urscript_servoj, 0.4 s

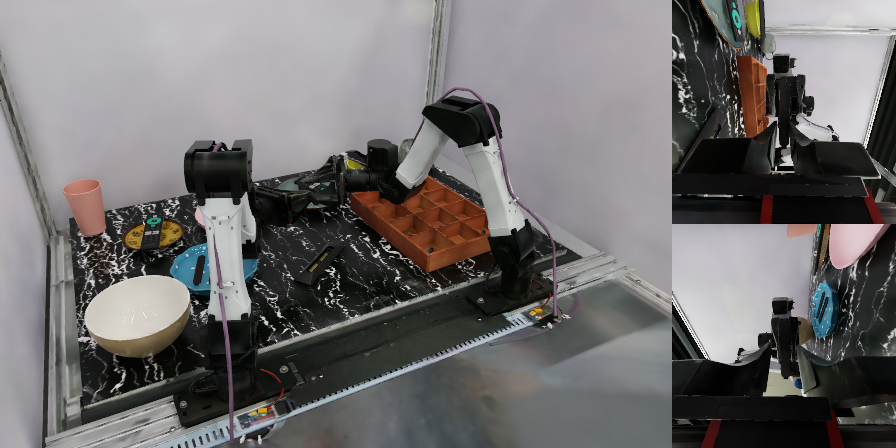R joints 21 118 53 65 -48 90, 377 3 158, 36 93 -1, -1 -1 -100, 40. L joints -22 108 35 72 33 -90, 350 30 157, 57 -82 0, 1 0 100, 16. Camera -633 421 705, 78 -37 -51, -44 -90 0
servoj([0.3728, 2.0594, 0.9216, 1.1258, -0.8302, 1.5737]) # right
rq_move(135) # right
servoj([-0.3890, 1.8813, 0.6117, 1.2617, 0.5755, -1.5785]) # left
rq_move(206) # left

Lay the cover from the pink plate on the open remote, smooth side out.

servoj([0.3729, 2.0610, 0.9232, 1.1218, -0.8299, 1.5737]) # right
rq_move(147) # right
rq_move(253) # left
